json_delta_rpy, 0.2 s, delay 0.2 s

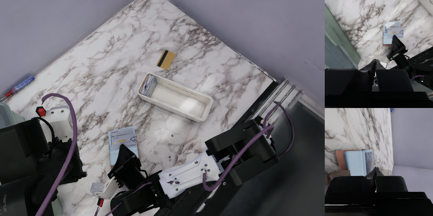R 301 41 64, 93 0 -36, 35 -24 90, 0. L 322 130 232, 34 -24 -91, -59 -81 -1, 0. Camera 149 3 752, 21 -22 -95, -72 -69 0

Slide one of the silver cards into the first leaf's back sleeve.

{"right": {"rotation": {"roll": 0.0, "pitch": -0.1, "yaw": 0.2}, "grip": 0.00}}
